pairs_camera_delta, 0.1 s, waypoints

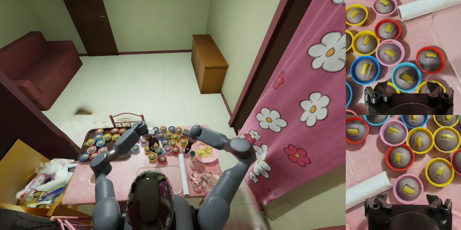R 123 296 1256, -16 61 78, 37 -69 62, 83. L -137 297 1269, 35 70 63, -26 72 -65, 84. Camera 1206, -2 -67 -74

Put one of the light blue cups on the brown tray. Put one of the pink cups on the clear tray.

R: position x=+2 y=+4 z=+6 rotation rx=-0.4 ry=+0.7 rz=-0.4 grip=-1 | L: position x=+3 y=-1 z=-2 rotation rx=+0.2 ry=+0.4 rz=-0.1 grip=+1
